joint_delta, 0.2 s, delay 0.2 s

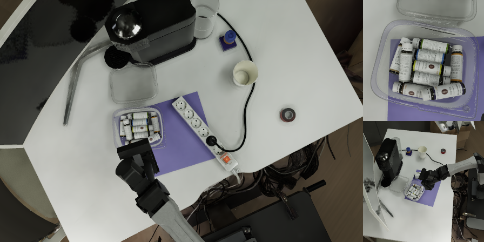R joints 19 109 90 -36 14 22, 442 128 167, 59 -4 -80, -12 -99 -3, 34. Camera 442 -9 1303, 5 -3 -100, -42 -91 0

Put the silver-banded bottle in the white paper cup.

R510552534484514523501
